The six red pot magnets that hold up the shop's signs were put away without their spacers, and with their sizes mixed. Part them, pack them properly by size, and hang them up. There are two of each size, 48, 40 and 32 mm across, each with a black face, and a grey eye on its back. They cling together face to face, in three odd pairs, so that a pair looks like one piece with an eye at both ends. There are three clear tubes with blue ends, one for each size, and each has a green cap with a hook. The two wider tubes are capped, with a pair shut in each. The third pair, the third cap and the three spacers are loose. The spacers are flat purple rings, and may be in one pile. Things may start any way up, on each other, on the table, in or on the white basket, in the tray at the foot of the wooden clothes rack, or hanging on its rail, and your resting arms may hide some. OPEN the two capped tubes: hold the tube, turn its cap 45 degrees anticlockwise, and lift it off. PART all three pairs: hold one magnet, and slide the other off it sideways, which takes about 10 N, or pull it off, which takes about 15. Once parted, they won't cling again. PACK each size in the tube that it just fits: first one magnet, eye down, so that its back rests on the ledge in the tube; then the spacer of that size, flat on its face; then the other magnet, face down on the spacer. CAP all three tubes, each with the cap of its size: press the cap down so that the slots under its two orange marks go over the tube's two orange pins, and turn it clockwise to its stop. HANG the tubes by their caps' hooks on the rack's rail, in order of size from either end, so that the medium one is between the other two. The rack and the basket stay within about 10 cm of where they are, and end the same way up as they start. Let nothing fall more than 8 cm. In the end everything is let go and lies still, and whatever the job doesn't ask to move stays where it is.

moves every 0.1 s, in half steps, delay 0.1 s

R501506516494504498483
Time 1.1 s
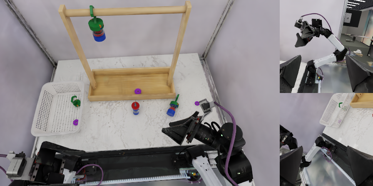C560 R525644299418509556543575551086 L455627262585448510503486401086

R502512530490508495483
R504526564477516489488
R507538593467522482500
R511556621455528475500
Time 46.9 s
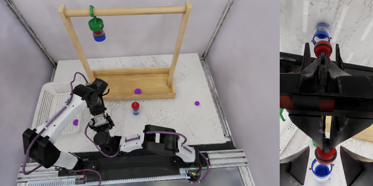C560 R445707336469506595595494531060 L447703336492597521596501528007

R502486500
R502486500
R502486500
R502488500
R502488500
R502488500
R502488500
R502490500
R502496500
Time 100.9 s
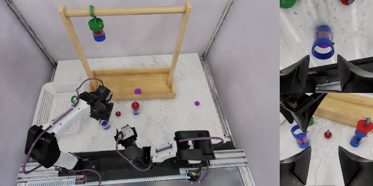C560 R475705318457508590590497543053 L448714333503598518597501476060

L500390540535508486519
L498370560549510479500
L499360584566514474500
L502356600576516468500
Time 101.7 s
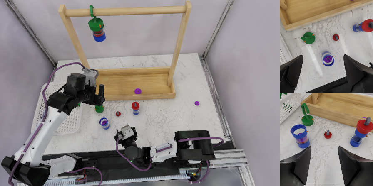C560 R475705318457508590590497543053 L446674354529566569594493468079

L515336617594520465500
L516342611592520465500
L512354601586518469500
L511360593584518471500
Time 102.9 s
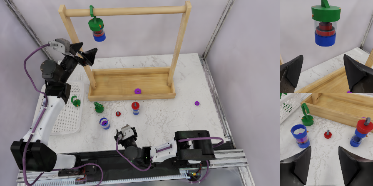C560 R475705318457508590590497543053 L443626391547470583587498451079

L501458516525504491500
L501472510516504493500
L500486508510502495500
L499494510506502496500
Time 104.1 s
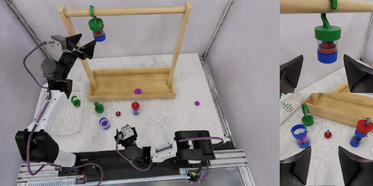C560 R475705318457508590590497543053 L444620393547459578586501448079

L500504500
L500504500
L506502506500500500500
L513498511504498498500
L524498527510498495500
L531496544515496491500
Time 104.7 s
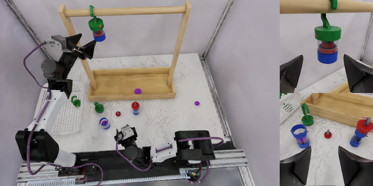C560 R475705318457508590590497543053 L444620394547458578586501448079

L545496557517498489500
L551496559517496489500
L543490551517496489500
L536486540517496491500
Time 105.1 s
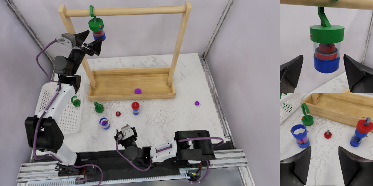C560 R475705318457508590590497543053 L452624404547453575585500447079

L523484525514496493500
L513484515510496495500
L508486504506494496500
L506486500504496496500
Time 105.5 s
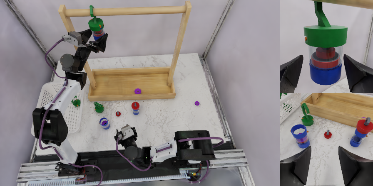C560 R475705318457508590590497543053 L454624408546449573585501447079

L506488498504496496500
L506490500
L504490500
L506492500
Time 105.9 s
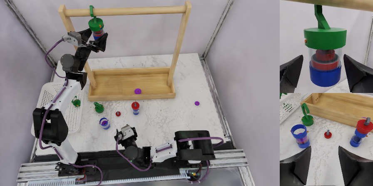C560 R475705318457508590590497543053 L454623407545448572585500448079

L506494502
L502498502
hold
L498504504
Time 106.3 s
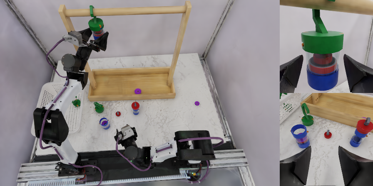C560 R475705318457508590590497543053 L455622407544447572585500448079

L498504502
L498504502
hold
L500502500500500502460
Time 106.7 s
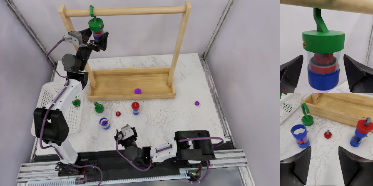C560 R475705318457508590590497543053 L455622408543447573586500448079

L500502500500500502460
L500502500500500502460
L500502500500500500460
L500502500500500500460
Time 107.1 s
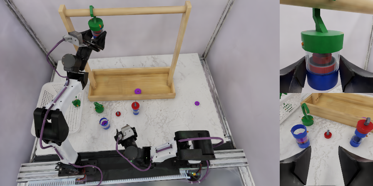C560 R475705318457508590590497543053 L455622408544447572586500449056

L500502500500500500460
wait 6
L500500502498500502490
L500500504496500502490
L500492504492500502490
L500486506490500501490
L500480506484500501490
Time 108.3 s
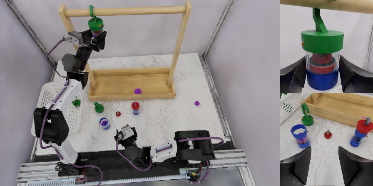C560 R475705318457508590590497543053 L455622408544447573586500449056

L500476504482500501490
L498470500484500499490
L498464492488500497490
L497464488494500496490
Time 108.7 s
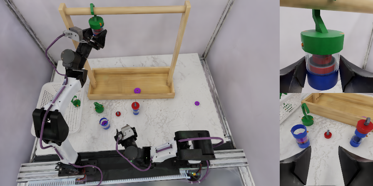C560 R475705318457508590590497543053 L456622410545454577586497449056

L495464486
L495462484
L495462484
L495462484
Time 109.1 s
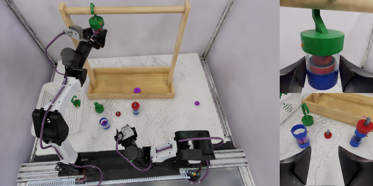C560 R475705318457508590590497543053 L456622410545455577586497449056

L495462484
L495464482
L495464482
L495464482504498494490
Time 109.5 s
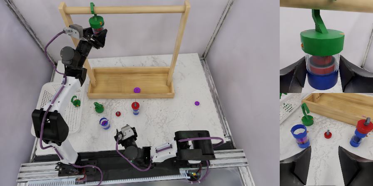C560 R475705318457508590590497543053 L456622410545457579586496449056

L495464484506498496490
L495466484508498496490
L497470486510500499490
L499476486510500499490
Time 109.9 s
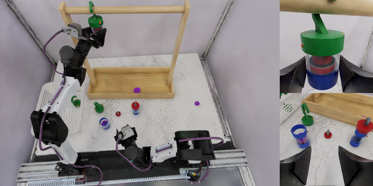C560 R475705318457508590590497543053 L455620410543457580586493450056

L501482490508502500490
L502486492508502500490
L502488492508502500490
L502488494506502500490
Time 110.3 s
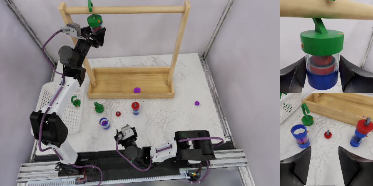C560 R475705318457508590590497543053 L455619409542456579587494450056

L502490494506502500490
L502492494
L502492494
L502492494
L502494496
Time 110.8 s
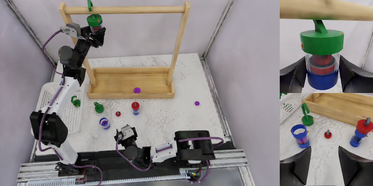C560 R475705318457508590590497543053 L455618409542455579587494450056

L502496496
hold
hold
hold
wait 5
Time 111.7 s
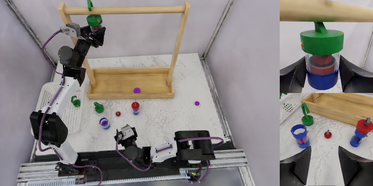C560 R475705318457508590590497543053 L455618409543455578586494450056

hold
hold
hold
L500504502
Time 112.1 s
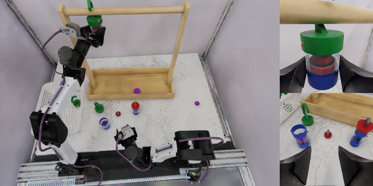C560 R475705318457508590590497543053 L455617408543454578586495449056

L500504502
L498504502
L500502502496498500490
L500502504490500501490
L500500504486500501490
L500498504480500501490
L500496504474500500490
L500500504468500500490
L500502504466500500490
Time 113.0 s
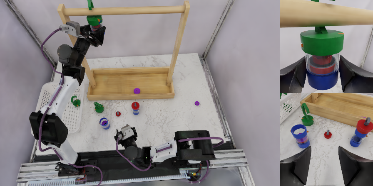C560 R475705318457508590590497543053 L455616409544458579586493449056

L500508502460500498490
L500514502458500498490
L498522504452498497490
L498528504448498497490
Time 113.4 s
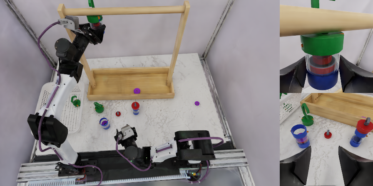C560 R475705318457508590590497543053 L456615409544467583585487450056

L498534506448496497490
L498538508448496497490
L495538512456496495490
L491538517464494496490
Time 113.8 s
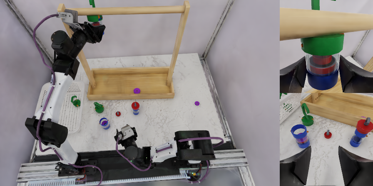C560 R475705318457508590590497543053 L456615407545483588585479452056

L493538522472494494490
L493536524478494495490
L492536526482494495490
L492536528484492497490
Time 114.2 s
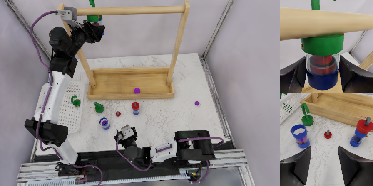C560 R475705318457508590590497543053 L456615406545487588585476453056

L492536528484492497490
L492536528484492497490
L492536526484492497490
L493534522486494499490
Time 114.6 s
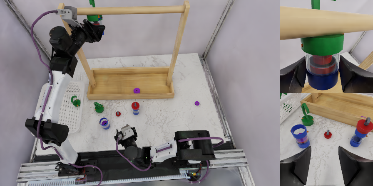C560 R475705318457508590590497543053 L456616408544488589585474454056

L493530516488496499490
L498526508492498502490
L502522502494502504490
L504520500494502504490
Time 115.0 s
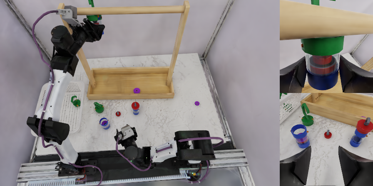C560 R475705318457508590590497543053 L454617410541489591586472458056

L504520500496504504490
L504516500
L504512500
L504512500
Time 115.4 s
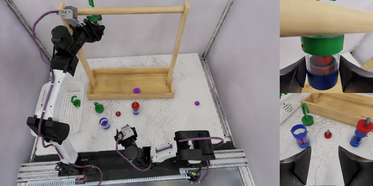C560 R475705318457508590590497543053 L454618410541491591586472458056

L506510500
L504508500
hold
hold
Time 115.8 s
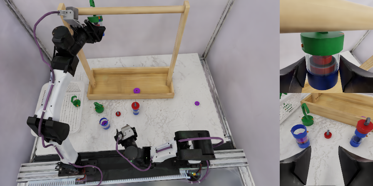C560 R475705318457508590590497543053 L455620410542492590586472457056

hold
hold
hold
hold
